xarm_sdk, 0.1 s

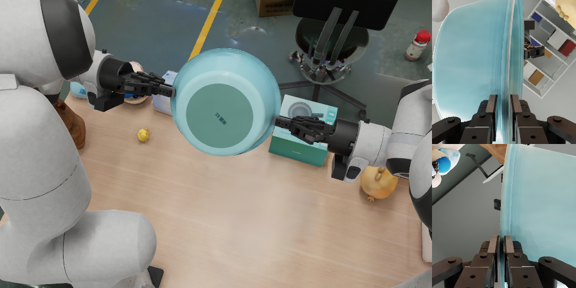R 386 -31 270, 8 100 -4, -79 9 60, 5. L 385 230 295, -9 -100 3, 79 -9 -60, 11. Camera -109 -14 968, 49 13 -86, 26 -97 0
right.set_servo_cartesian([386.0, -30.8, 269.8, 94.0, 53.0, 178.8])
right.set_gripper_position(45)
left.set_servo_cartesian([385.0, 230.0, 295.0, -87.3, 53.0, 176.7])
left.set_gripper_position(107)

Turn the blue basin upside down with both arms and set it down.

right.set_servo_cartesian([374.0, -32.4, 268.3, 94.3, 40.2, 179.0])
right.set_gripper_position(1)
left.set_servo_cartesian([389.4, 229.0, 284.6, -84.9, 40.3, 177.1])
left.set_gripper_position(0)
